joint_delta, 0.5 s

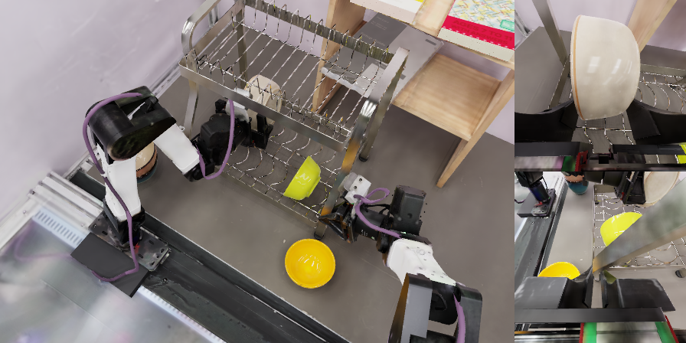R joints 18 88 39 4 -64 -42, 259 -71 107, 1 95 -30, 100 -2 -2, 13. L joints -21 102 28 64 -22 -12, 417 209 82, 98 3 -19, 5 -99 14, 83. Camera -165 -161 984, 43 27 -86, 53 -85 0

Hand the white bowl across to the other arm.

R500500500500500500487 L498497519495497509501
